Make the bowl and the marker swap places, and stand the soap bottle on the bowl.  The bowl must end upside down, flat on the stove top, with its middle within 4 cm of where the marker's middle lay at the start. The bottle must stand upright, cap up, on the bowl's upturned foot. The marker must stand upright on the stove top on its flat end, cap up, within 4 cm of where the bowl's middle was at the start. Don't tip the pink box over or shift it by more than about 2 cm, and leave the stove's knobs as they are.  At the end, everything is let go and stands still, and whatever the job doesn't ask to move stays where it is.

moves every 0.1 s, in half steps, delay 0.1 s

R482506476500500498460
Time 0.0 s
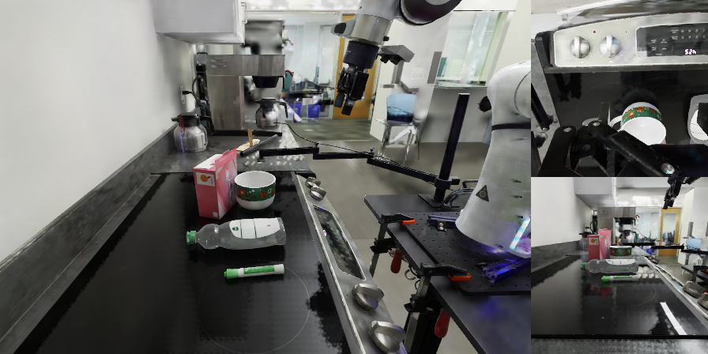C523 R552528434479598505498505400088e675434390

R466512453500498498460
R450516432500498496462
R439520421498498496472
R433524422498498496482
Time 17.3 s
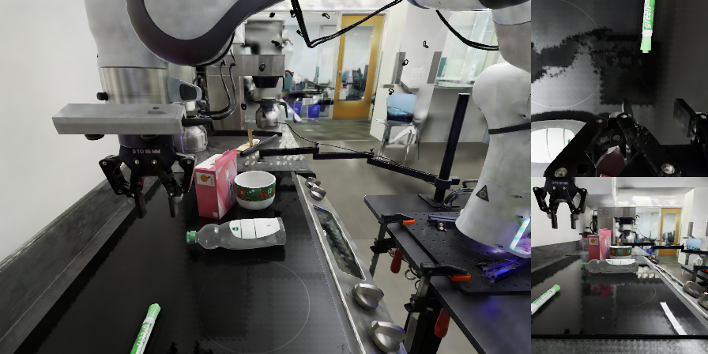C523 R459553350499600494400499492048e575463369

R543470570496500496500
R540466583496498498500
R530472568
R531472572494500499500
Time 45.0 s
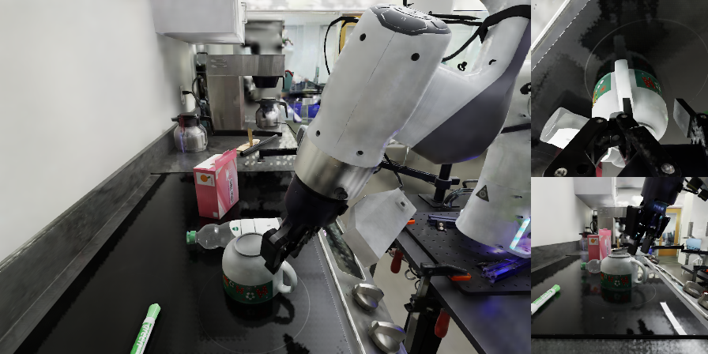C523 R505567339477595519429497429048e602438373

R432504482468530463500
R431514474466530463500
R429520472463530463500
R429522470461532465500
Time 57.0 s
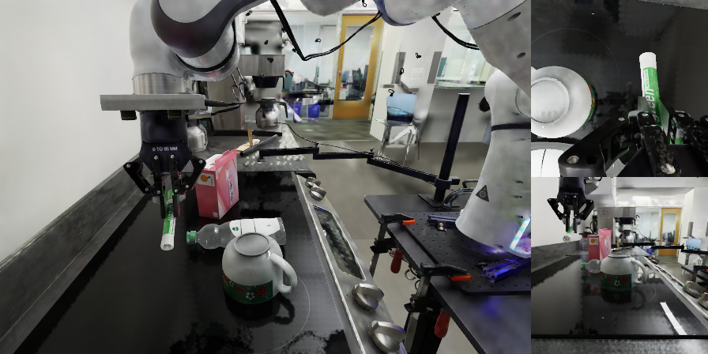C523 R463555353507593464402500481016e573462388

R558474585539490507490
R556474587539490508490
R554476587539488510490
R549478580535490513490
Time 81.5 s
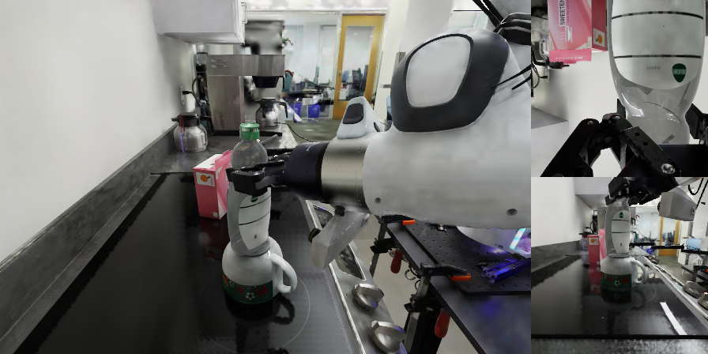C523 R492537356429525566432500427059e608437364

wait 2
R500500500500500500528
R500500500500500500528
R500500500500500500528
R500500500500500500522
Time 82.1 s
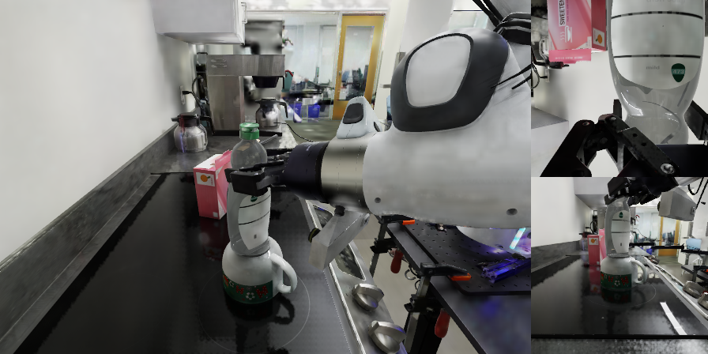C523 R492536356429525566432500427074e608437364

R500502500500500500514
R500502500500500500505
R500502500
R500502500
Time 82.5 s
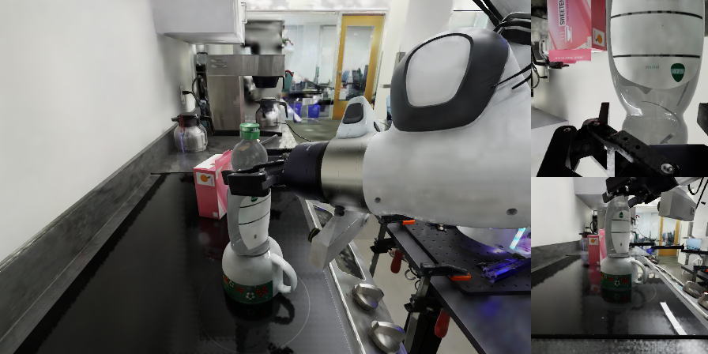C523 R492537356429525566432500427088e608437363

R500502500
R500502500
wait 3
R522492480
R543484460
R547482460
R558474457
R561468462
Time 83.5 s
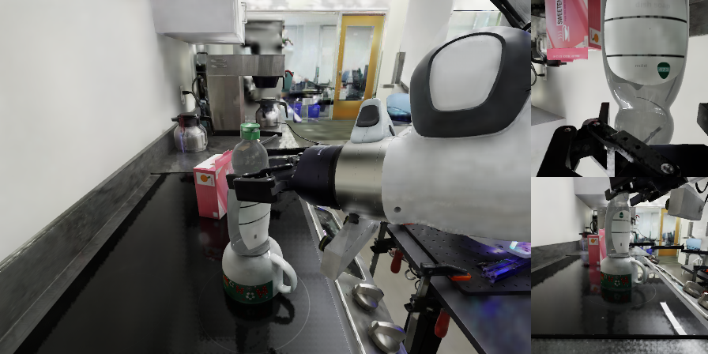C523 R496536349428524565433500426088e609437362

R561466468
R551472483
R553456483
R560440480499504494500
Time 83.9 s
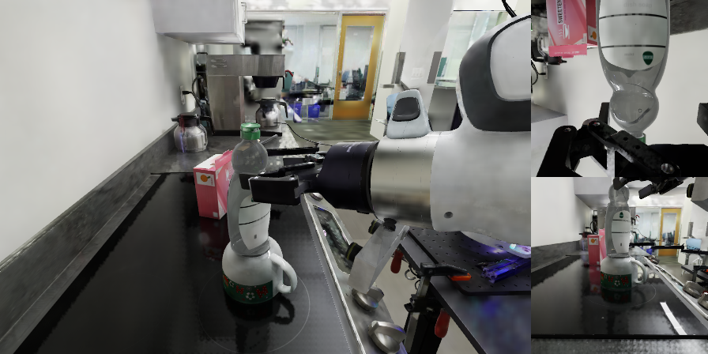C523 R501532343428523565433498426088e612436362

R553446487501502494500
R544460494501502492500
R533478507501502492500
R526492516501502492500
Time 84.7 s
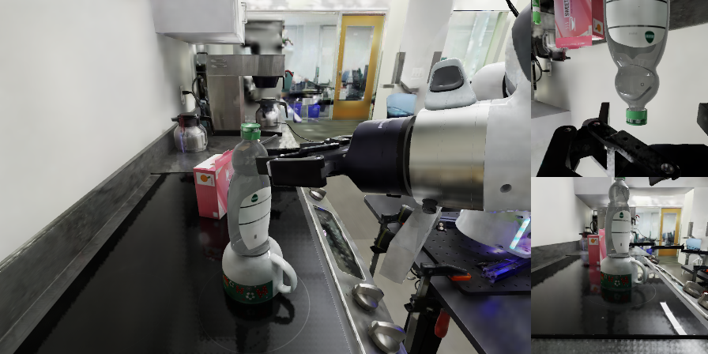C523 R506526341429524566432499427088e616434365

R508494503
R504498500
R502502496
R500504496
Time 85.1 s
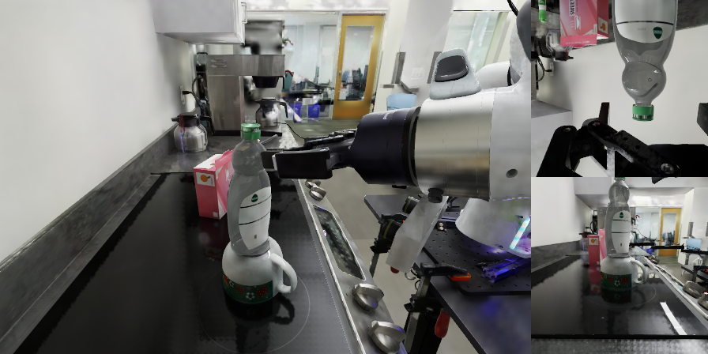C523 R508524342429525566432500427088e618433366

R498504496
R498504496
R496504496
R496504496
R496504498
R496504498
R496504498
R496504498
R496504498
R496502498
R496500498
R496500496
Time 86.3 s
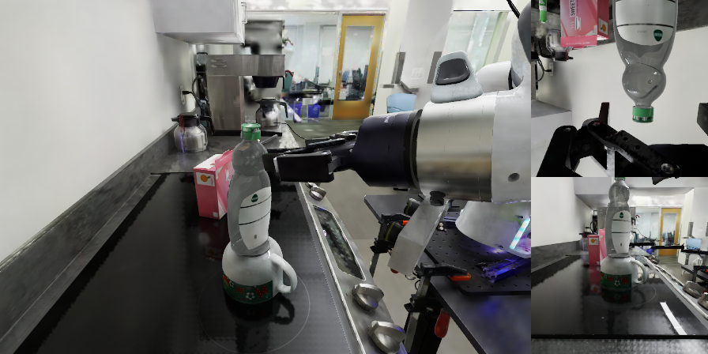C523 R508525342429525566432500427088e618433366

R496498498
hold
hold
hold
hold
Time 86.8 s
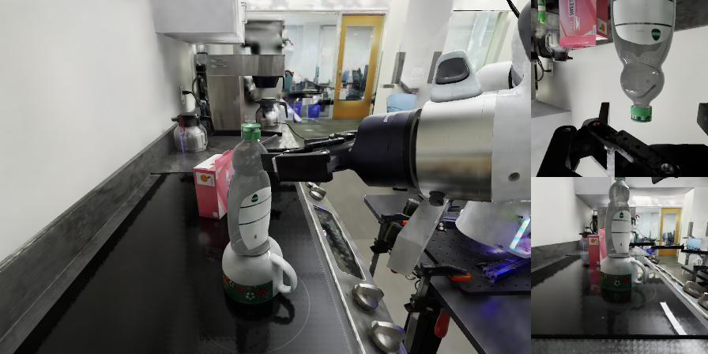C523 R507525342429525566432500427088e618433365

hold
hold
hold
hold
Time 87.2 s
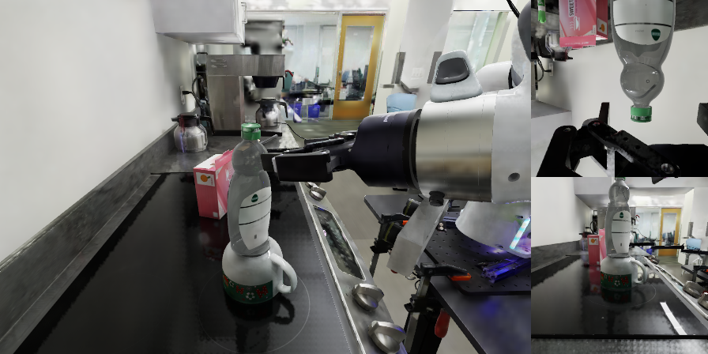C523 R507525342429525566432500427088e618433365

hold
hold
hold
hold
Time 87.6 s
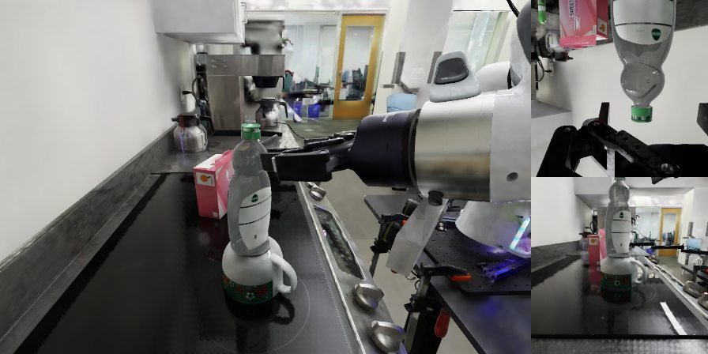C523 R507525342429525566432500427088e617433365

hold
hold
hold
hold
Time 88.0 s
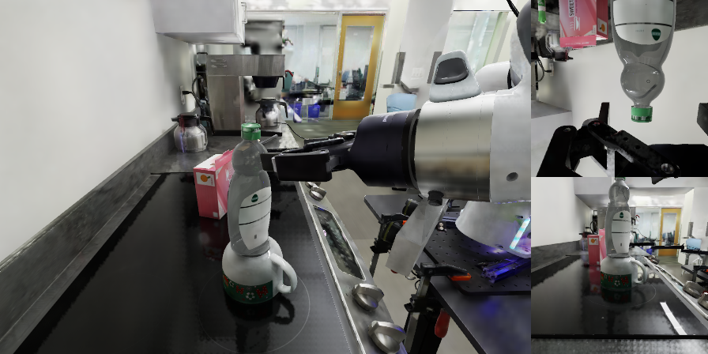C523 R507525342429525566432500427088e617433365

done
